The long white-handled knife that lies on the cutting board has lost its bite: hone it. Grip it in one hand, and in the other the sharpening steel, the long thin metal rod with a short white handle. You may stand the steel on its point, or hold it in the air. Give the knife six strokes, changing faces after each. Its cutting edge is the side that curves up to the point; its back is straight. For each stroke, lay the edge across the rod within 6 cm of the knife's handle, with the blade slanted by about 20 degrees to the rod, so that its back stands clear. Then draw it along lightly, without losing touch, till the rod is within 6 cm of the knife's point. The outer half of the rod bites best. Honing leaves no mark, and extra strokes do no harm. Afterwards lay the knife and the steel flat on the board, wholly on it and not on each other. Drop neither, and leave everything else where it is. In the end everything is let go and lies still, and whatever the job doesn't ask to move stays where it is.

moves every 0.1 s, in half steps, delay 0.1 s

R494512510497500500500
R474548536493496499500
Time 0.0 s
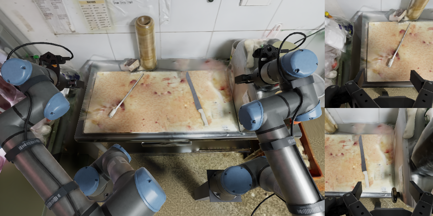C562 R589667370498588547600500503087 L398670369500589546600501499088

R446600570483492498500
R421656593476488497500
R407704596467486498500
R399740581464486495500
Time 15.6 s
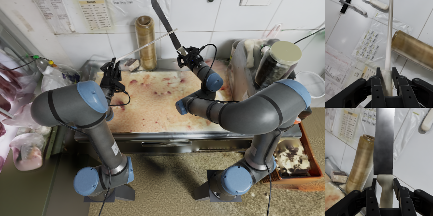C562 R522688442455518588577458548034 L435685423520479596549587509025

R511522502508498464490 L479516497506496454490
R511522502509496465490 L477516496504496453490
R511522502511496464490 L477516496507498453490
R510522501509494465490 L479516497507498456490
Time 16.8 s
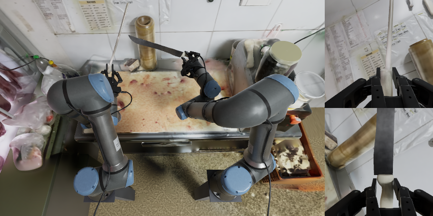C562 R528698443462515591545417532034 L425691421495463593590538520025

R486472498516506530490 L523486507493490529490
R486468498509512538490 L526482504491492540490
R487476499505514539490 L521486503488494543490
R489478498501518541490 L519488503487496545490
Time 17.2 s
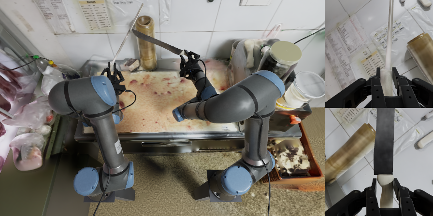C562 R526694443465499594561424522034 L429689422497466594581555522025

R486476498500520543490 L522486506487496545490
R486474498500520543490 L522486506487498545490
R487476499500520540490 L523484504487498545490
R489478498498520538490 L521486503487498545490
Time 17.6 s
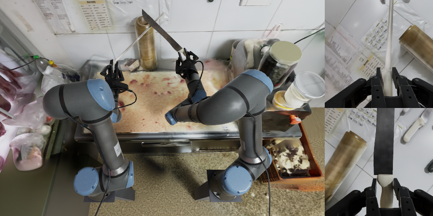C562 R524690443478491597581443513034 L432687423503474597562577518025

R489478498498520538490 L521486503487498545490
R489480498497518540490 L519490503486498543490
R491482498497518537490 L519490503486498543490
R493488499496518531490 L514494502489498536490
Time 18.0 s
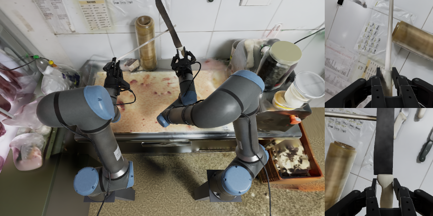C562 R522686442493489599593464503034 L436685424508484598538592512025

R494486498499518526490 L510494501492500530490
R496490499500512516490 L506498500495502517490
R496496499499508507490 L503498500495504512490
hold
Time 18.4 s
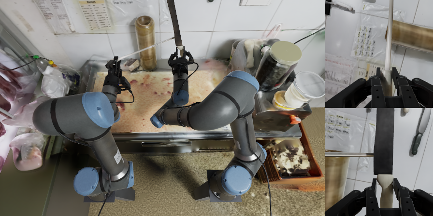C562 R522684442504490599597478494034 L437684424510490599522597507025

hold
hold
hold
R497500500500504500490 L500500500501506499490
R500500500500510497490 L503500500501514499490
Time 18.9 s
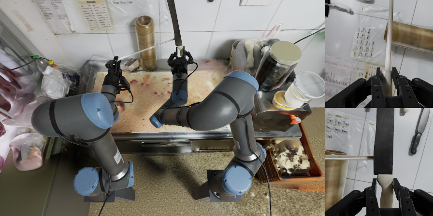C562 R521684442505490599597479493034 L437683424512491599521598506025

R500500500500508497490 L503500500503516497490
R501502499501504496490 L500502500503512497490
R503502500502500491490 L497502500505508488490
R504504501503502484490 L494504500506506481490
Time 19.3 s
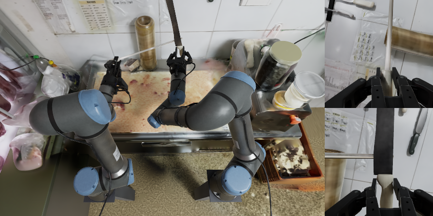C562 R521684442509490599597477489034 L438683424519489598523597506025

R506508502507500474490 L493506499509506468490
R509512502508500470490 L489508498509506463490
R511518502508500464490 L483510498512506457490
R511518502508502464490 L480512498512506457490
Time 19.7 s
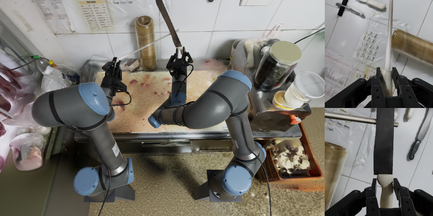C562 R522686442507485599592462488034 L436684424520480596542590510025

R511522502509502463490 L479514497513504455490
R513522503509502463490 L479514497513504455490
R513524503506504463490 L477516496513504455490
R516524503505504464490 L477516496513504455490
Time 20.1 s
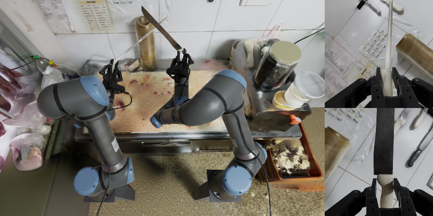C562 R524689443503479598581443485034 L432686423515467593565574516025

R514520502505506464490 L479516497510504455490
R514518502505506464490 L481512497510502455490
R511520502505504467490 L479514497509502460490
R516526503504502471490 L477518496509500465490
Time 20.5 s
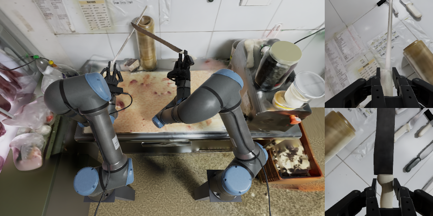C562 R526693443501475597565427480034 L429689422506458590583552519025

R513526503494498476490 L479518497506502476490
R513522503485498481490 L483516498503502481490
R507510501475500489490 L490506499499506492490
R506498500471504496490 L499502501499506499490
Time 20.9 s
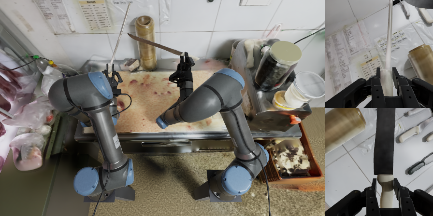C562 R528698444497480598554417485034 L425691421501454589590538519025

R496484496471502509490 L513492503497508516490
R488474495473496519490 L524484506496510526490
R486472495478490531490 L524482506494508537490
R490476496479486535490 L523486504493508542490
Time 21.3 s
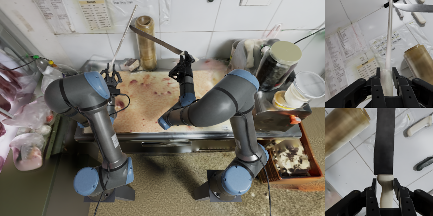C562 R527696443497497600559419500034 L428690422510456589587547514025

R491478498482484538490 L520488504493504547490
R491476498482482538490 L520486504493504547490
R487474497485480538490 L523484504493502547490
R490474496485480538490 L521484503494502546490
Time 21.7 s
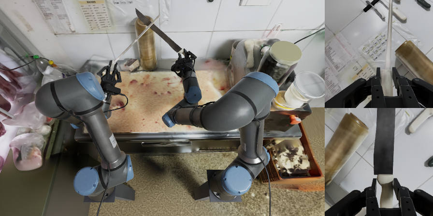C562 R524692443486507599575436515034 L432688423524465591571570509025

R490476496487480536490 L521486503496502547490
R493476496487480536490 L519488503496502547490
R493478496488480538490 L517488505494502546490
R493478496488482538490 L516488503494502546490
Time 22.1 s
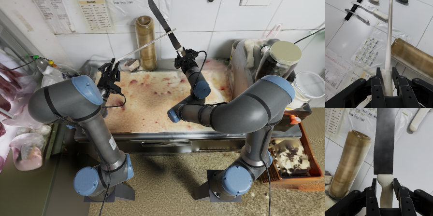C562 R522688442471511595584456531034 L435685423533477591548588505025

R494482498491482532490 L513492503495502539490
R494486498490484526490 L510494501496502534490
R499490499495486517490 L506496502497498521490
R497494500496488510490 L503496500498494514490
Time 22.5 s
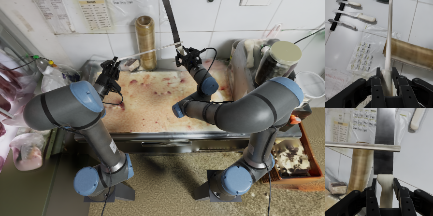C562 R520686442459511591587475543034 L437684424538488592526597502025

R501494501502490504490 L501498501499490504490
R500496500500490503490 L501500499499488501490
R503498500501494499490 L500500500500488497490
R503498500501496496490 L499500499500490494490
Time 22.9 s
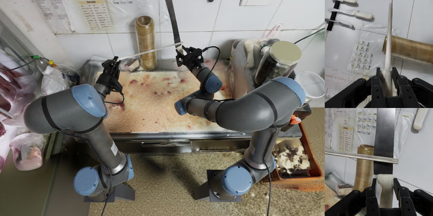C562 R520685442453510588585478548034 L438684424533490594522597503025

R504502501502500486490 L494500500502492486490
R506504500503500481490 L493504499503494476490
R508508499505500473490 L490508499505494464490
R508514499507500468490 L486510498505494459490
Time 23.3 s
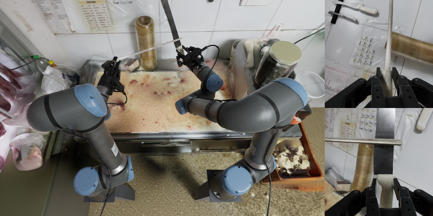C562 R520686442453513587582470549034 L437684424527485595532595505025

R511516502506500463490 L483514498506494454490
R511516502508500461490 L480514498506496454490
R513518501509498463490 L480514498506496454490
R513520501508498464490 L479514497504496453490
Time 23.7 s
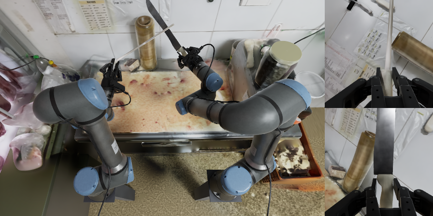C562 R522689442456519588573451547034 L434686423518475595557582510025

R514522502509496465490 L477516496506496454490
R516522500509496465490 L476516497507498453490
R514522502511494467490 L479516497507498456490
R513520501509496465490 L481514497507498456490
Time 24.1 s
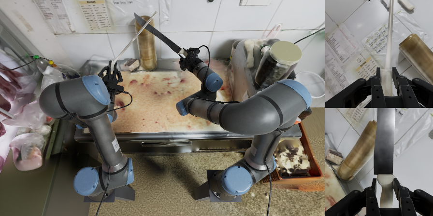C562 R524693443459524588559433546034 L430688422508468594577562514025

R514522502511498470490 L480516496506498463490
R517524502510502474490 L476516497507500468490
R513520503518502486490 L480514498503498479490
R509516502524500491490 L483512498503498484490
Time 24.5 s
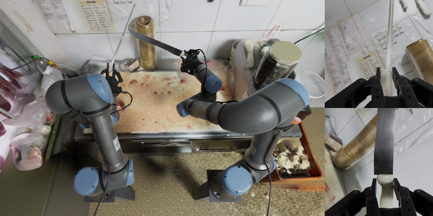C562 R527697443462525589545421541034 L426691422499463593589542517025

R503504500528498501490 L496504499501494496490
R499496499527496508490 L501502501500492503490
R491480498523502523490 L517490505496490520490
R489470498516506533490 L526482507492490530490
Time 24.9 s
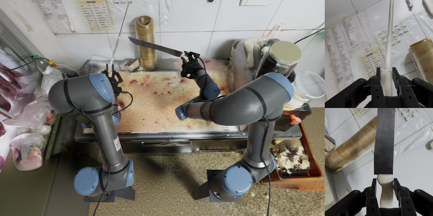C562 R527698443461510592546416528034 L425691422495462593589540521025

R487468497507514541490 L527478505490494542490
R491476498503516542490 L522484506488496543490
R491478498501518541490 L519486503489498546490
R491476498501520541490 L522486506487496545490
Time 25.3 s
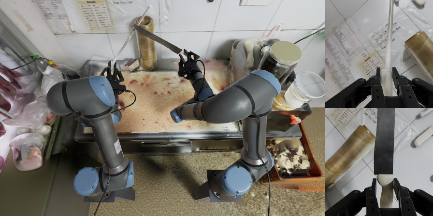C562 R525693443468496595567429520034 L429689423500468595576561521025

R489474498500520540490 L523484504487498545490
R489474498498520541490 L523484504487498545490
R491476498498520538490 L523486504487498545490
R491478498498520538490 L520486504487498545490
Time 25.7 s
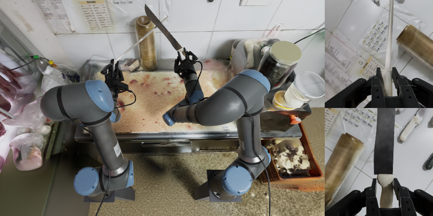C562 R523688443482490598585448510034 L433686423506476597556581516025

R491480498497520537490 L519488503487498545490
R491482498497518537490 L517488502488500543490
R494486498498518530490 L511492502489498536490
R499488499500518524490 L511494502492500527490
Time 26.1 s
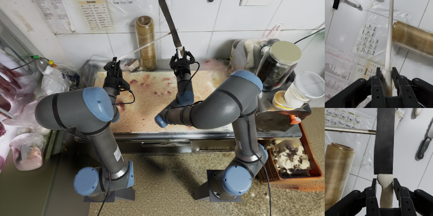C562 R521685442496490599595469500034 L436684424510486599531594510025

R500492500498512514490 L507496501494502516490
R500498500498508509490 L504498501498502509490
hold
hold
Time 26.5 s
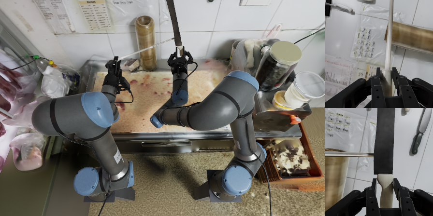C562 R521684442505491599597477493034 L437684424512490599522597507025

hold
hold
R501498499501504499490 L500500500500508500490
R501498499501510499490 L501500501500514500490
R500498500501508496490 L500500500501516499490
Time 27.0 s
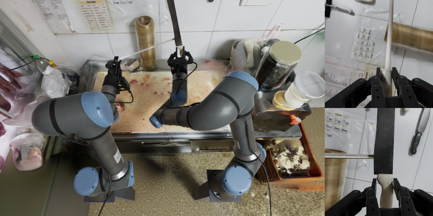C562 R521684442506491599597477492034 L438684424514490599522597506025

R500502500 L501500499503512497490
R501504501504500490490 L496502499505508488490
R504506501505500486490 L496502499506506481490
R506510502507502474490 L490506499509506468490
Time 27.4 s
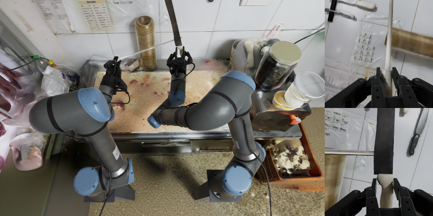C562 R521684442508489599596474489034 L437684424521488597526596507025

R507512501507500468490 L489506498510506461490
R510518501508502464490 L483512498512506457490
R511520502508500464490 L483512495512506457490
R513524503508502464490 L477514496513504455490
